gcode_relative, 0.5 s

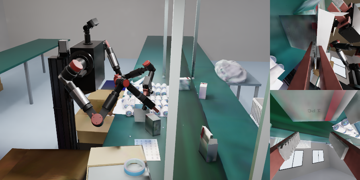R 488 -205 168, 60 36 -71, -51 86 0, 59. L 403 -43 175, -17 -86 -48, -8 -48 88, 3. Camera 530 -1771 871, -10 93 -34, 99 11 0

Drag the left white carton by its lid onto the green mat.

T1 G91 G1 X0.0 Y0.0 Z0.0 A0.0 B0.0 C0.0 S58.6
T2 G91 G1 X-34.0 Y-6.8 Z-15.2 A-8.6 B2.8 C-10.8 S0.9
